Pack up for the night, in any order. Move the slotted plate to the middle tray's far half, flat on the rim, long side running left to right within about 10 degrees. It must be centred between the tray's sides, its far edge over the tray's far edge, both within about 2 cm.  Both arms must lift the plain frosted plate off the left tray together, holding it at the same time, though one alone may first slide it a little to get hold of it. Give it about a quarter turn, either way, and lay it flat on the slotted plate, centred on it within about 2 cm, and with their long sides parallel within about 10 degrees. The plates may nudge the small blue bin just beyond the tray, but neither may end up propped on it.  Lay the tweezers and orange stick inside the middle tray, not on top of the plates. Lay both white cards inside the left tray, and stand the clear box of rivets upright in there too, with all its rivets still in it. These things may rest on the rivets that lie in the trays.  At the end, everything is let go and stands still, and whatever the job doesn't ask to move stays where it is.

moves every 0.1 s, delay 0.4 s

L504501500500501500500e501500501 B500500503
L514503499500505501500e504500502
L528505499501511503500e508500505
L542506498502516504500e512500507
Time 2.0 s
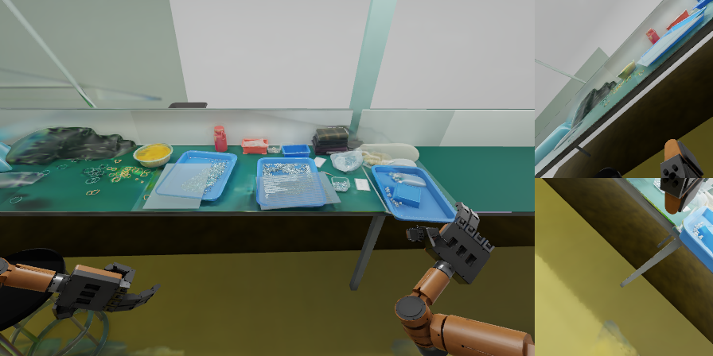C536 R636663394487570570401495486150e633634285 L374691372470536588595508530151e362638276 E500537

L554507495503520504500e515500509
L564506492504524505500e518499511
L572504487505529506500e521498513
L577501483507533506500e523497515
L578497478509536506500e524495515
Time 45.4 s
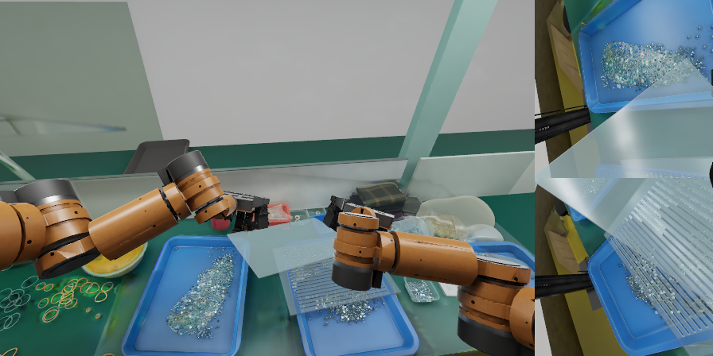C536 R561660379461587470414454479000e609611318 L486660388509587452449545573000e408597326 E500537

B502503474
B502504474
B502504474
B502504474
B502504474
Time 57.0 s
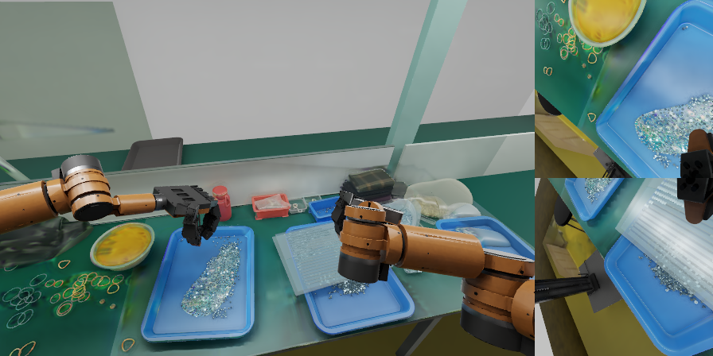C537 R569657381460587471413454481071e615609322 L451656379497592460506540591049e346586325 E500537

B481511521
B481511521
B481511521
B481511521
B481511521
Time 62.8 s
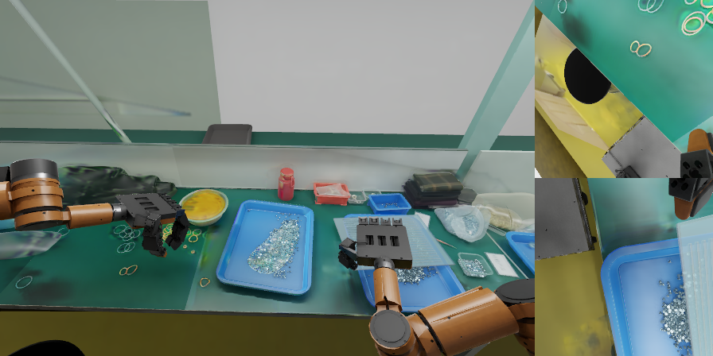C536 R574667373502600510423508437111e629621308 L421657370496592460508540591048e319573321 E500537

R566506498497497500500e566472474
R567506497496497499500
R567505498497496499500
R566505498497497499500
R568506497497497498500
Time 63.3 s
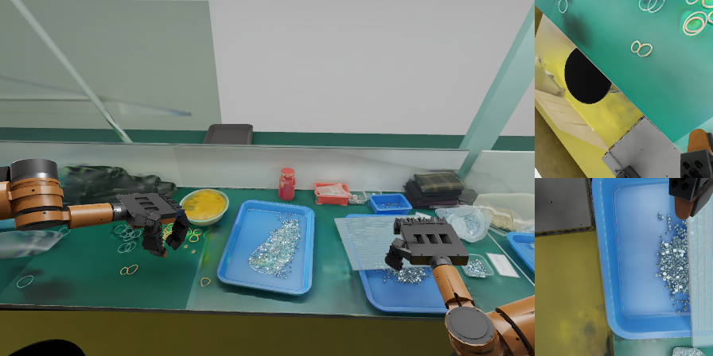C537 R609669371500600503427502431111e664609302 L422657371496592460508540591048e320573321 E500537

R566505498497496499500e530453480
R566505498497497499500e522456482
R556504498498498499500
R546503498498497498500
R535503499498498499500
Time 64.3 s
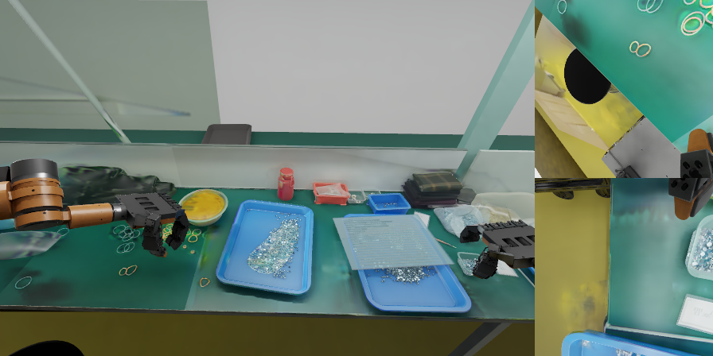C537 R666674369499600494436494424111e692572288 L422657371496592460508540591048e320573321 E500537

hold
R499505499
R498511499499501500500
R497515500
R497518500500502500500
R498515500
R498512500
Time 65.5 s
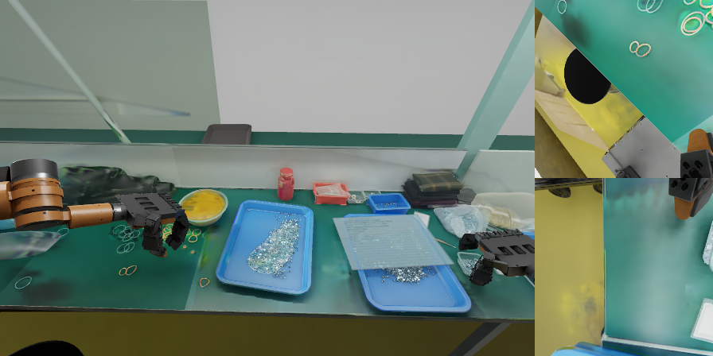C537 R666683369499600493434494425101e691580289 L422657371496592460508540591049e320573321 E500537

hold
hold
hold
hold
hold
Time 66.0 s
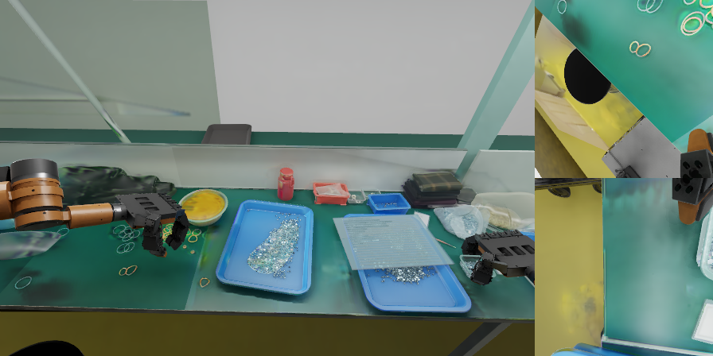C537 R666684369499600493434494425070e690580289 L422657371496592460508540591049e320573321 E500537

R500496500
R500493500
R500486500
R500481500
R501479500
R501479500
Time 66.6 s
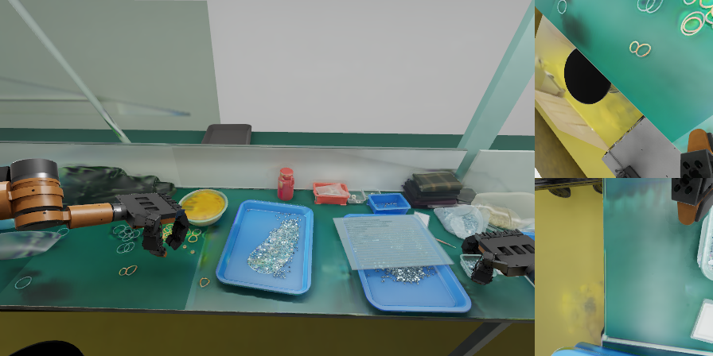C537 R666682369499600493434494425068e691578289 L422657371496592460508540591049e320573321 E500537

R501485500
R500491500
R500496500
hold
hold
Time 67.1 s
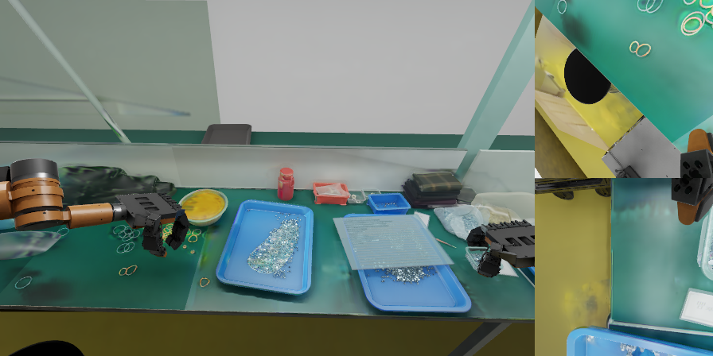C537 R666672369499600493434494425068e693571288 L422657371496592460508540591049e320573321 E500537

hold
R493498502500499500500
R485497504500498500500
R469495508500495501500
R455493511500493501500
R448491513501493500500
R445491514501492501500
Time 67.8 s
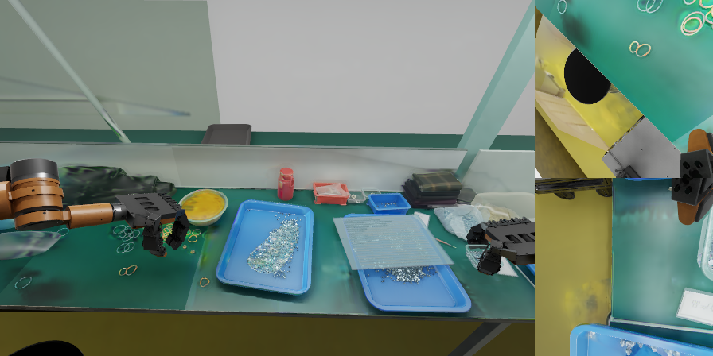C537 R664671369500600493435495425068e693570288 L422657371496592460508540591049e320573321 E500537

R443491513500492502500
R443491513500492501500
R442493512500491501500
R443494511500491501500e485529510
R442495510500492501500e482531511
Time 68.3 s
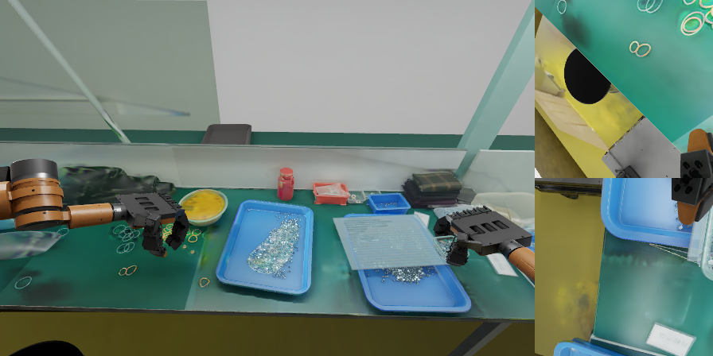C537 R639667376501600493446495416068e690577292 L422657371496592460508540591049e320573321 E500537

R442497509500492502500
R441497508500491502500
R443497507500491500500
R442498506500491501500
R441498505500491501500
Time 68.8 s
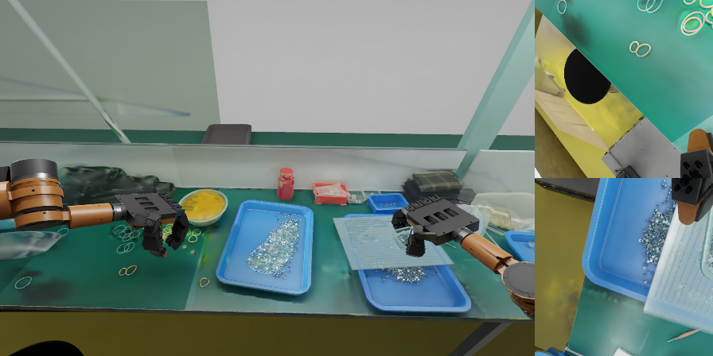C536 R607664382502600493461494408068e682591298 L422657371496592460508540591049e320573321 E500537

R441499504501491500500
R441500503501490501500
R442501500500490501500
R442501499500491500500e464513514
R442502498500490500500e463512512
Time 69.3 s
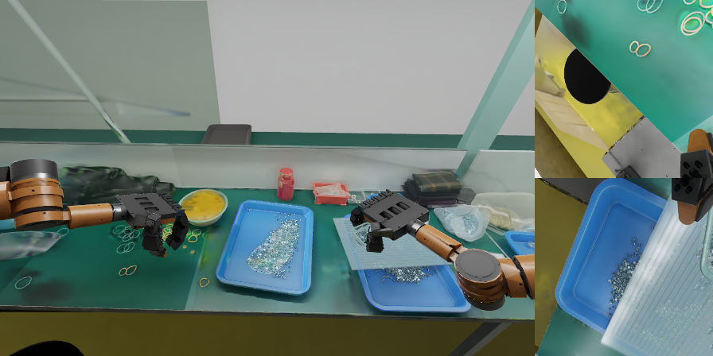C536 R576664385503600493477494403068e666602309 L422657371496592460508540591049e320573321 E500537

R442502496500490501500
R443503494500490500500
R443504492500489500500
R443505491500489500500
R444506490501490500500
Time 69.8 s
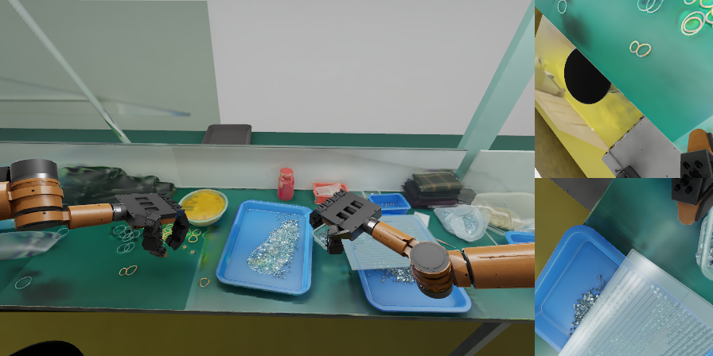C536 R544665385504600494496494400069e647608318 L422657371496592460508540591049e320573321 E500537

R444505489501490500500
R444505489500489500500
R458512492500492500500
R473519496501495499500e469502494
R487521498501497499500e479504493
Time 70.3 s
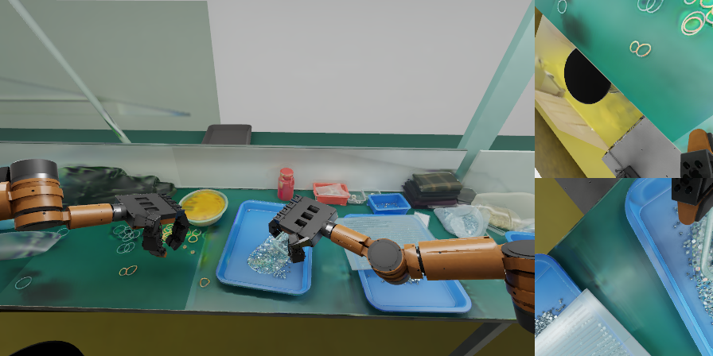C536 R512668380505600495517494402069e625609323 L422657371496592460508540591049e319573321 E500537

R498521501
R501517501
R500511500
R500505500
hold
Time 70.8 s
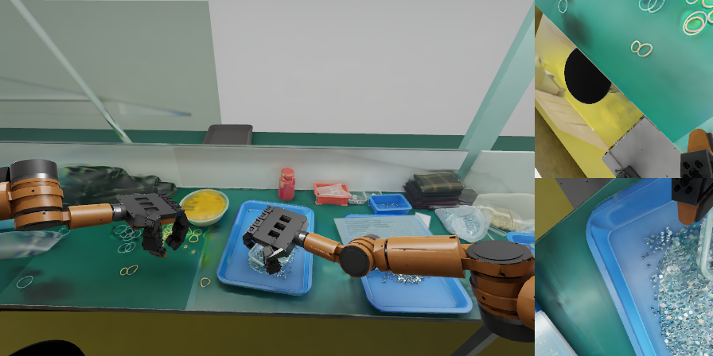C536 R496677377505600495527494404069e608609322 L422657371496592460508540591049e319573321 E500537

hold
hold
hold
R500499500500500500527
R500497501500500500527
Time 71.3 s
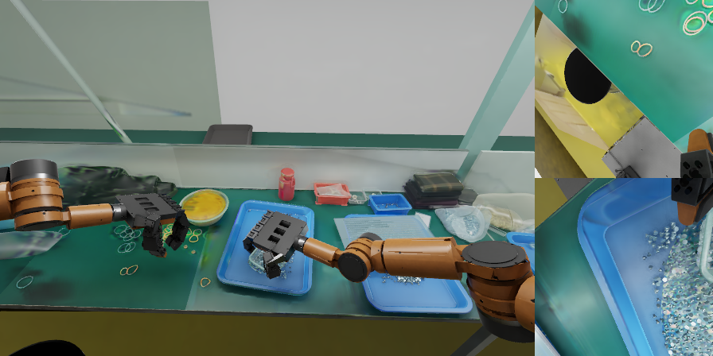C536 R496681377505600495527494404069e606609321 L422657371496592460508540591049e319573321 E500537

R500490500500500500518
R500483500500500500511
R508474500499503501500
R516465501498506502500
R536475502494514504500
R556487504494520504500e542517485
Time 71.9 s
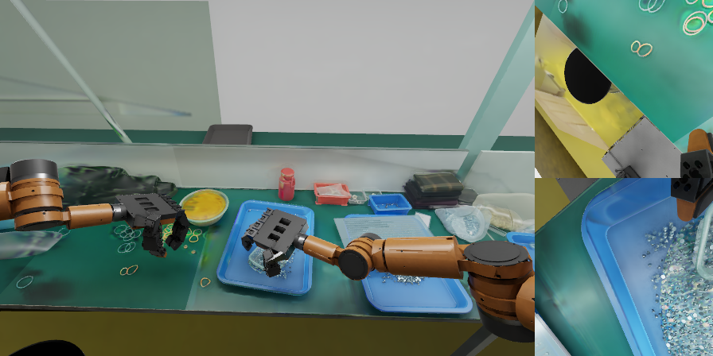C536 R496678377506600496528495404104e608610321 L422657371496592460508540591049e319573321 E500537

R562493503493521504500e541515484
R563492505493521504500
R563491505494520503500
R563491506494521503500
R563493506494521503500
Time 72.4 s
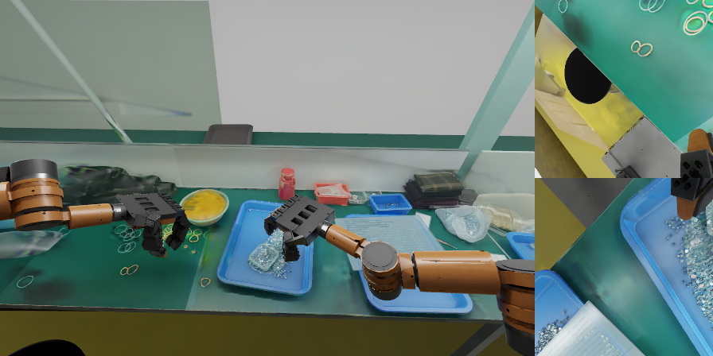C536 R520665380499599488499488401105e626616316 L422657371496592460508540591049e320573321 E500537

R563494506494521503500
R563496506495521503500
R563498506495521503500
R564500506494521503500
R563500506494521503500
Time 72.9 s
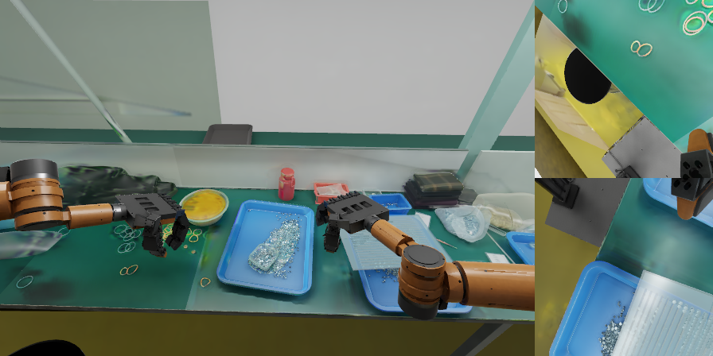C536 R555661384487597480460476411105e643619308 L422657371496592460508540591049e320573321 E500537

R563502507494521502505
R563504507495521502505
R564505507495521503500
R564507506494521503500
R564507506494521503500
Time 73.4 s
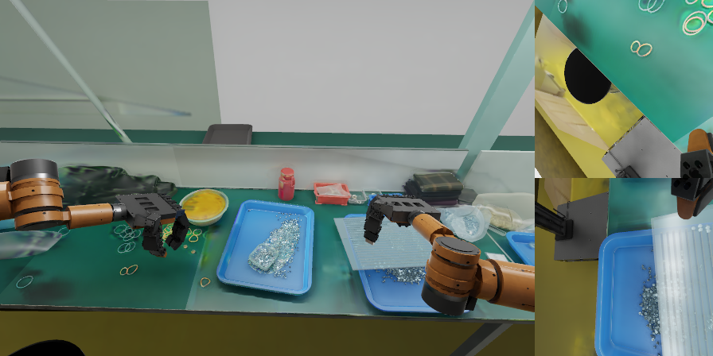C536 R588660387474594478432466435107e653619303 L422657371496592460508540591049e320573321 E500537

R563506507495521503500
R556506507496519502500e504500498
R550505506496516502500e502500500
R533504503497511502500
R520502502498507501500
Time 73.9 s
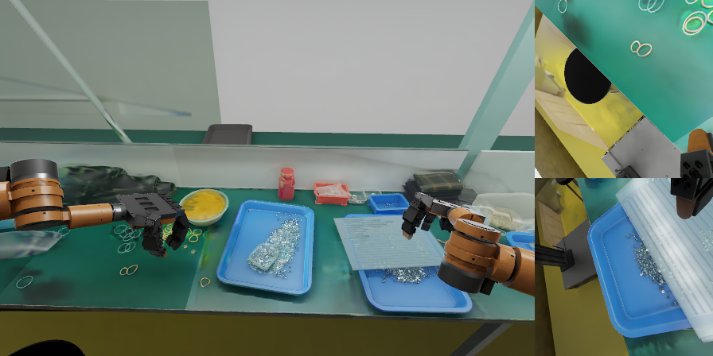C536 R623664390460590482415456471110e660617300 L422657371496592460508540591049e320573321 E500537

R509501501499503500500
R502499500
hold
hold
hold
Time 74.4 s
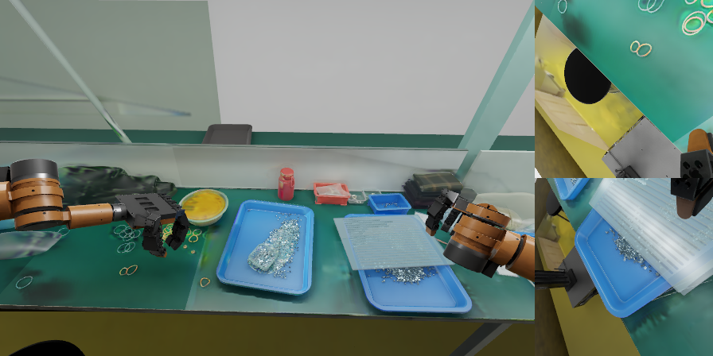C536 R643666392454588487412453494110e662617299 L422657371496592460508540591049e320573321 E500537

R501502500499496501500
R503504500499491501500
R507507499498483501500
R509510498497477501500
R511511498498479500500
R511513498498480501500
R507514498499489501500
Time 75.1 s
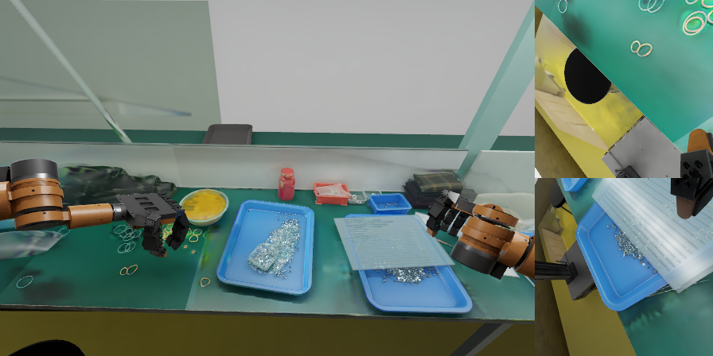C536 R643668393456587477415451480110e667614296 L422657370496592460508540591049e320573321 E500537

R505514499
R501513499
R500510499
R500505500
hold
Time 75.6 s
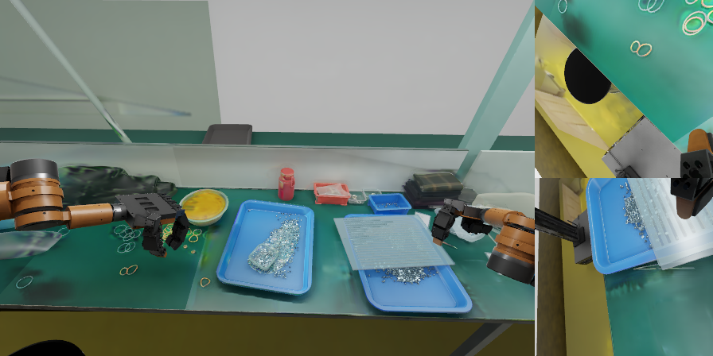C536 R647674392462586464424450459110e677608289 L422657371496592460508540591049e320573321 E500537

hold
hold
Re507487506
Re513474511
Re513471513
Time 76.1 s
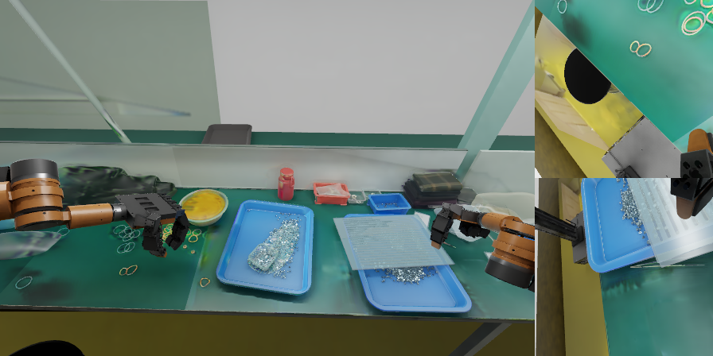C536 R647678392463586464424450459109e677609289 L422657371496592460508540591049e320573321 E500537

Re512469514
R504499499e511464516
R506500498e509463517
R509500499e508460518
R511500498e506461517
R512501497
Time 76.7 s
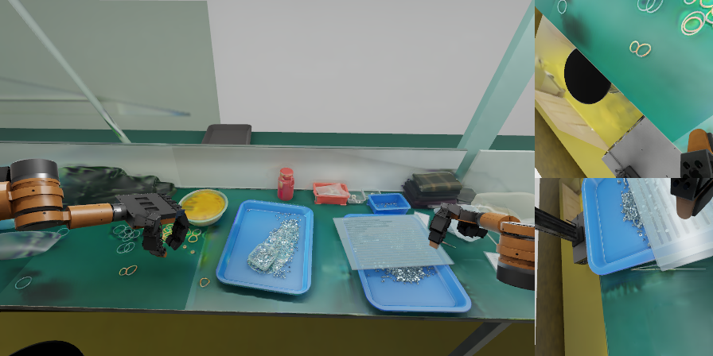C536 R645678392463585464424449458110e681598295 L422657371496592460508540591049e320573321 E500537

R511503496
R507503497e502482508
R505503497e501485507
R505506495
R502504497
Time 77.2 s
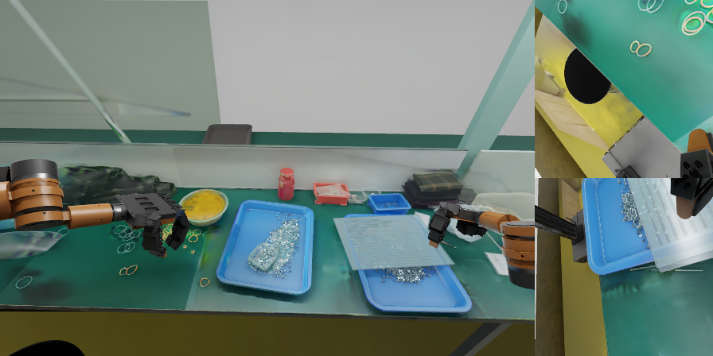C536 R646677392464586464424450458110e683589299 L422657371496592460508540591049e320573321 E500537

R502502498
R501501499
R501501499
hold
hold
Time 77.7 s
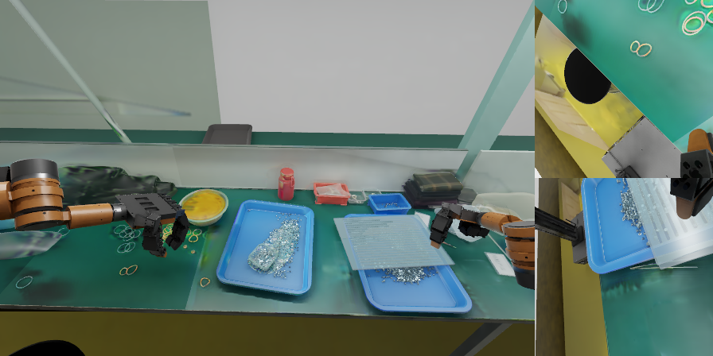C536 R647677392463586464424450459110e683585301 L422657371496592460508540591049e320573321 E500537

R501500496
R502500493
R503501490
R503501488
R504500486
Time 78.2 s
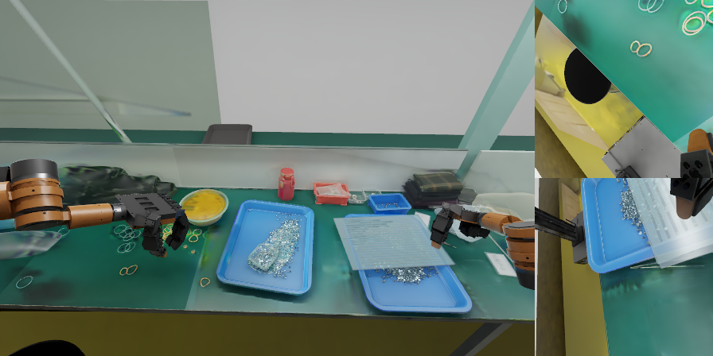C536 R647678391463586464424450459110e684584301 L422657371496592460508540591049e320573321 E500537

R504500486
R504501486
R504501486499499499500
R504501486
R504500486
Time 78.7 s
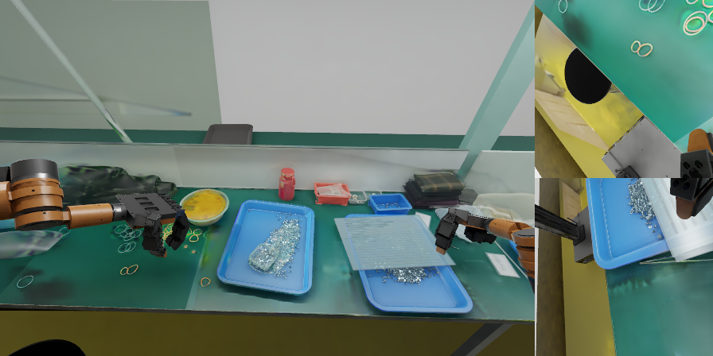C536 R649678385462586464424450459110e686582297 L422657371496592460508540591049e320573321 E500537

R504500486
R504501486
R504501486
R504501486
R504501486
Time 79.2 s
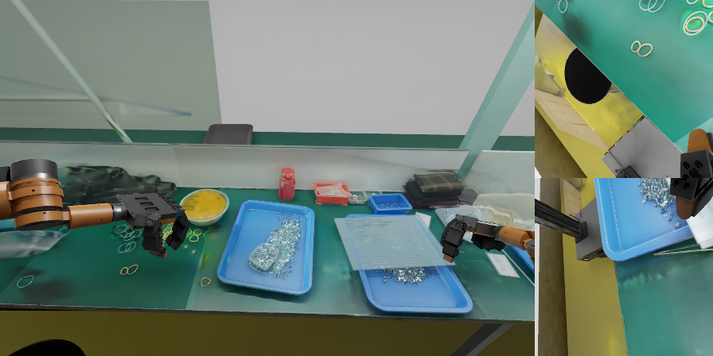C536 R650678378463586464424450459110e689578294 L422657371496592460508540591049e320573321 E500537

R504500486
R504500486
R504501486
R504501489
R503500491
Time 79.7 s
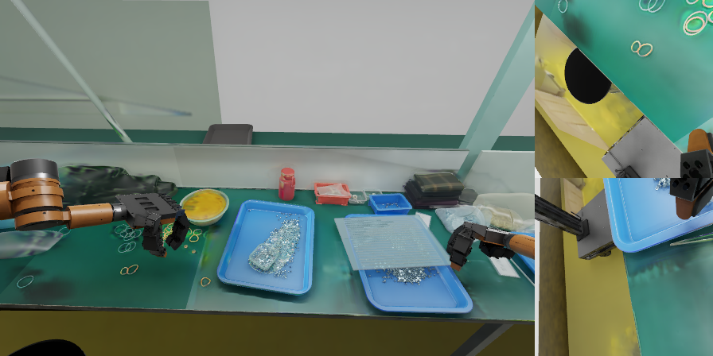C536 R652678371463586464424450459110e691574291 L422657371496592460508540591049e320573321 E500537

R502495497
R502491504
R503484509502497500500
R505479510504494499500
R510490513509487496479
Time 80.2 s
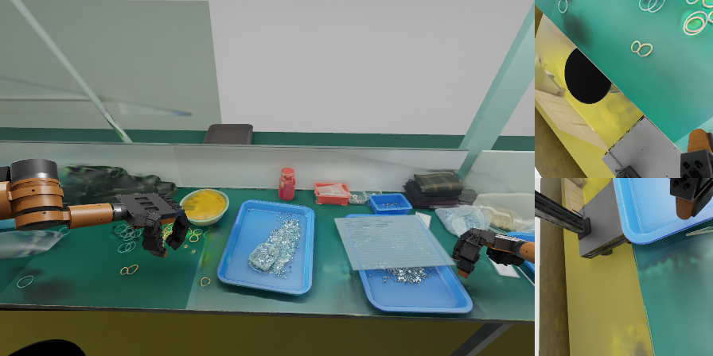C536 R654677365464586463424450459110e692570289 L422657371496592460508540591049e320573321 E500537

R513502516513480495479
R516507513513478493483
R516507514514478492483
R516508515513478493483
R515507516513479494483
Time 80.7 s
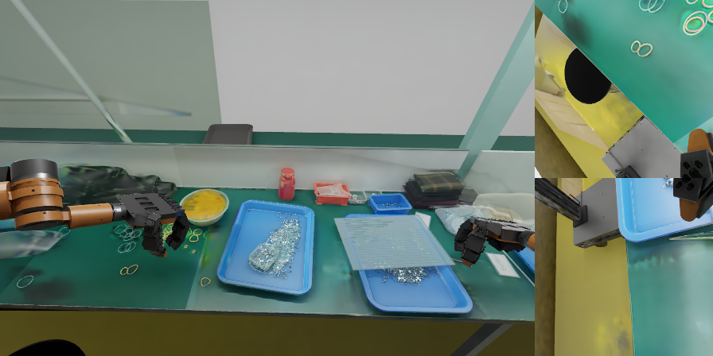C536 R655671372471590468431457442088e693565288 L422657371496592460508540591049e320573321 E500537

R515506516514479493484e495524504
R513507516513479493484
R510506512510485496493
R507504509507489497492
R503502504503494498500
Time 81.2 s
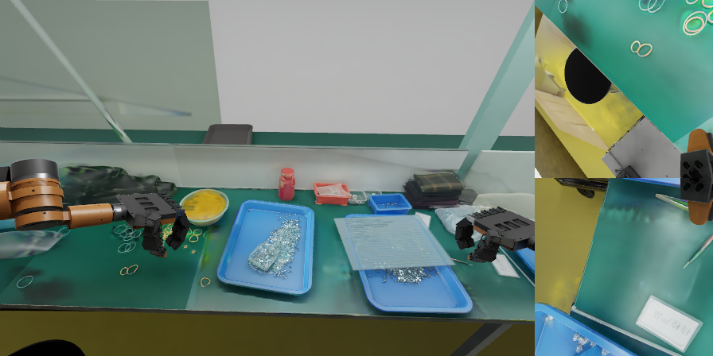C536 R663674380492599487460485409045e692570289 L422657371496592460508540591049e320573321 E500537

hold
hold
hold
R498506501500504500500
R495512502500508500500
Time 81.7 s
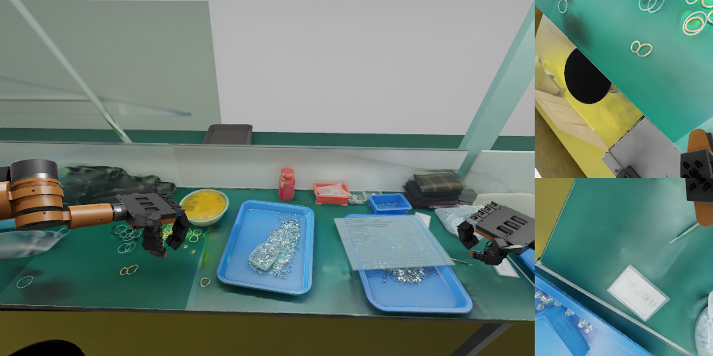C536 R666676385500600500481500402029e689581292 L422657371496592460508540591049e320573321 E500537

R492519502499510501500
R492524502499511501500
R494521500500505501500
R497516499
R500510500
R500506500
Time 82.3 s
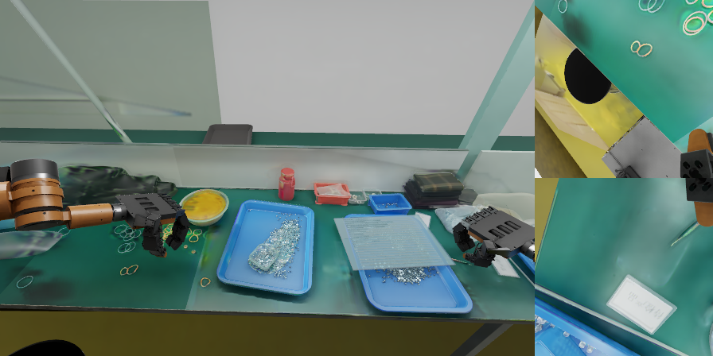C536 R665682387501600500468500405029e688585291 L422657371496592460508540591049e320573321 E500537

R500503500
R500502500
R500502500
R500502499
hold
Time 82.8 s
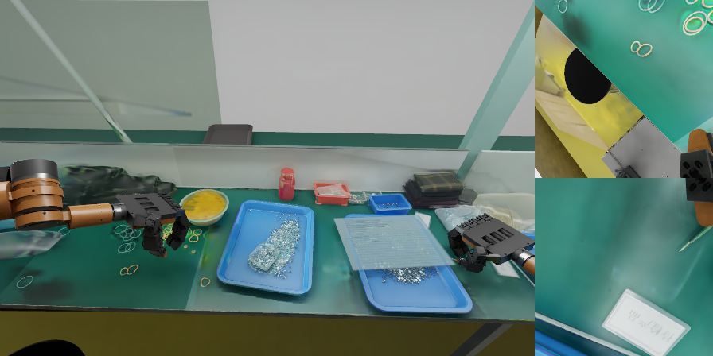C536 R664688387500600500466500406029e685591291 L422657371496592460508540591049e320573321 E500537

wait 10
R500501500500500500493
R500502500500500500493
R500503500500500500494
R500503500500500500494
R499503500500500500495
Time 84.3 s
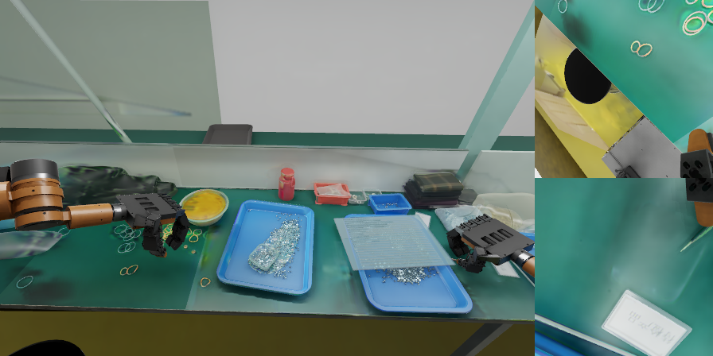C536 R664689386500600500466500406025e685592292 L422657371496592460508540591049e320573321 E500537

R500503500500500500495
hold
hold
R500500500500500500495
R500501500500500500495
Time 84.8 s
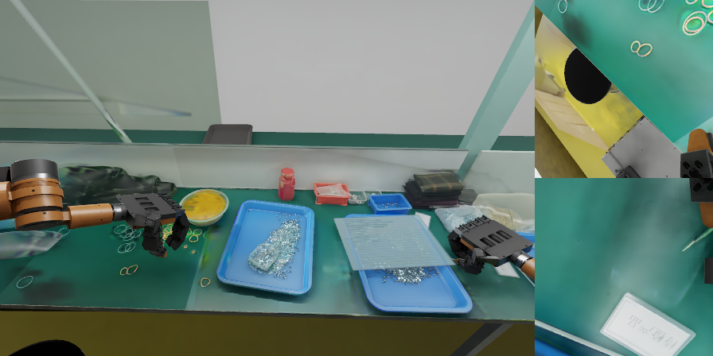C536 R664690386500600500466500406008e684593292 L422657371496592460508540591049e320573321 E500537

hold
hold
R500497500
R500493500
R500485500
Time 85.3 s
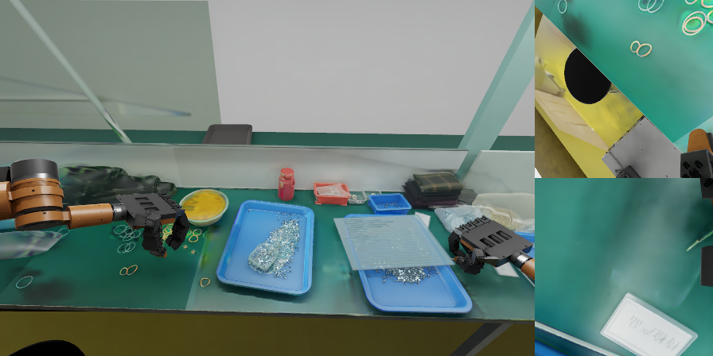C536 R664691386500600500466500406000e684593292 L422657371496592460508540591049e320573321 E500537

R500479500
R501478500
R501478500
R501484500
R500490500
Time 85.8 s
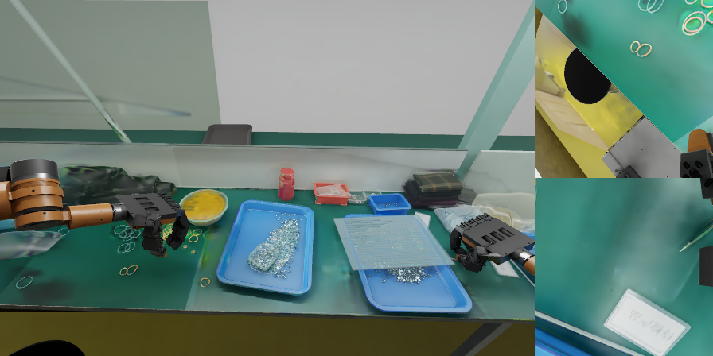C536 R664686386500600500466500406000e686590291 L422657371496592460508540591049e320573321 E500537

R500495500
hold
hold
hold
R498499498498505501514
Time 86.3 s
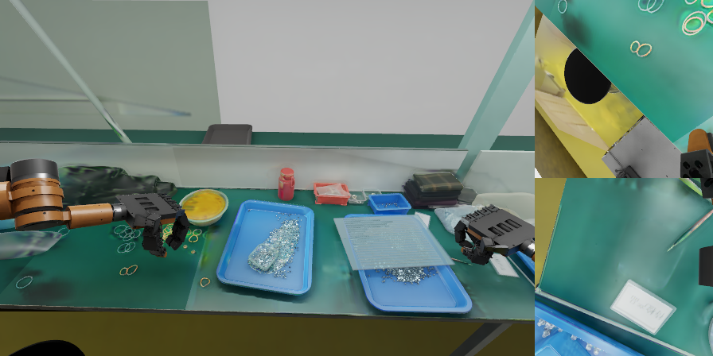C536 R664678386500600500466500406000e690582290 L422657371496592460508540591049e320573321 E500537

R495499495496509503510
R490498489493514506524
R487497485491519507517
R485496484491521508526
R484496484491522509521
R483497483491522509527
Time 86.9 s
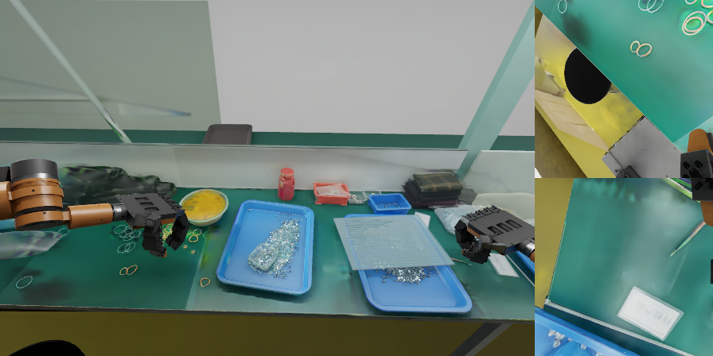C536 R662677385497600496456495410020e691580288 L422657371496592460508540591049e320573321 E500537

R484497483491521509520
R483497484491521509526
R483496485491521508520
R485501489493516507516
R489506493495511505510
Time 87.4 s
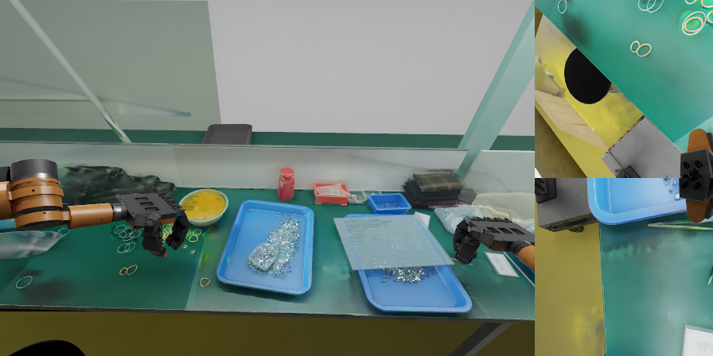C536 R656675376479596484426473438072e692582284 L422657371496592460508540591049e320573321 E500537

R494509497498506503500
R497511500
R500512500
R500511500
R501506497500498500500
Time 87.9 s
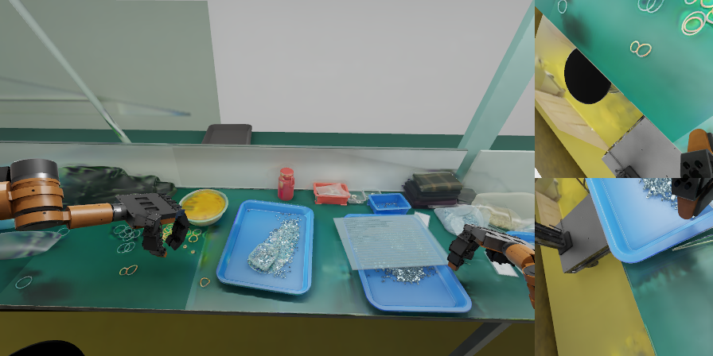C536 R649677370462590480415457468105e688591285 L422657371496592460508540591049e320573321 E500537

R501501494500495500500
R503500491500494499500
R504501490500494499500
R504501490499494500500
R504500490499493500500
